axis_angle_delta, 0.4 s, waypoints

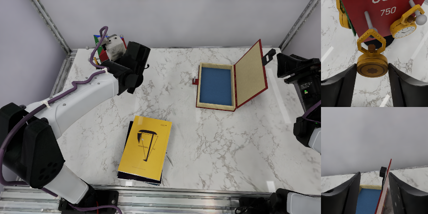R 417 -328 283, 96 13 27, 21 -93 -29, 47. L 428 223 174, 69 51 -51, 59 -81 -1, 52. Camera -3 24 704, 48 7 -87, 5 -100 -5

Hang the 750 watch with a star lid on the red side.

right position: 0.0 0.0 0.0; rotation: -0.46 0.75 -0.47 0.1; gripper: 4.6
left position: 1.0 0.4 -0.6; rotation: -0.53 -0.65 0.55 1.1; gripper: 3.8
